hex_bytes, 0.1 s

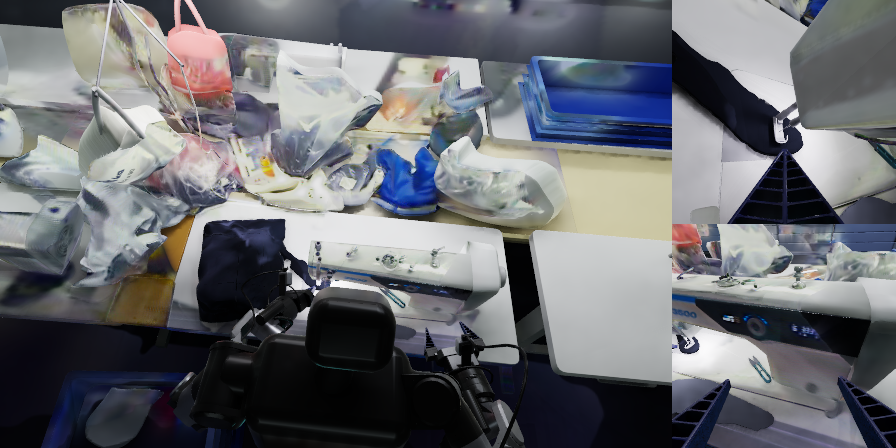R 344 1184 367, -18 27 95, 98 1 19, 103. L -49 1359 561, 50 50 71, 81 -55 -18, 0. Camera 1401, 2 86 52, 100 -2 0

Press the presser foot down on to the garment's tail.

80080080080080080000080A80181C800800800FFF
